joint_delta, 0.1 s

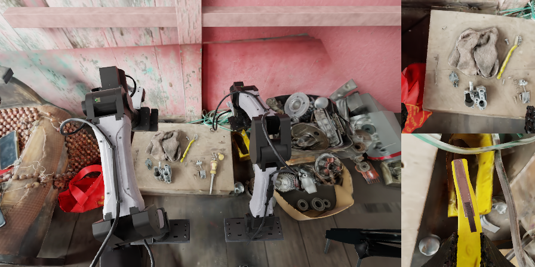R joints 5 119 94 -64 12 -12, 399 -172 94, 3 -20 -98, 27 -94 21, 20. L joints 12 78 98 -84 6 11, 278 214 329, 44 -1 -90, -1 -100 1, 93. Camera -103 36 872, 53 -2 -85, -3 -100 1

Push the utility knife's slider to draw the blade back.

R500500496489521500480 L497498497499500495501
